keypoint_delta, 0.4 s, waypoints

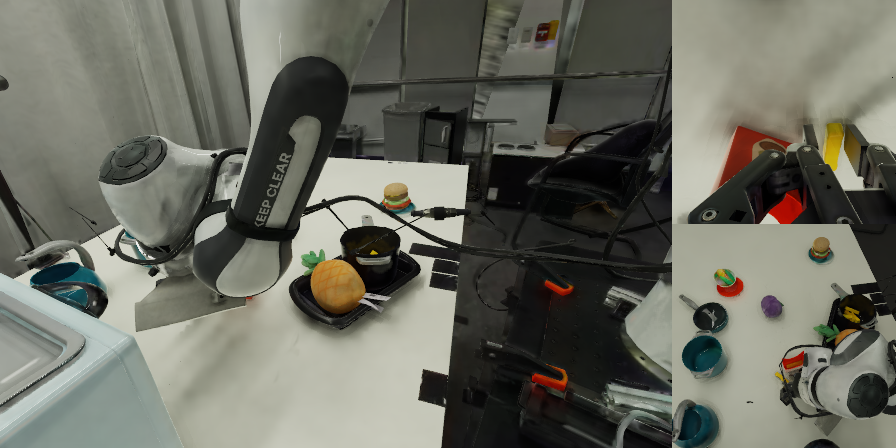R -248 388 464, -11 90 43, -96 1 -27, 27. Camera 407, -3 47 88, 100 6 0

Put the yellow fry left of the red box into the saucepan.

R500501500502500500494499497
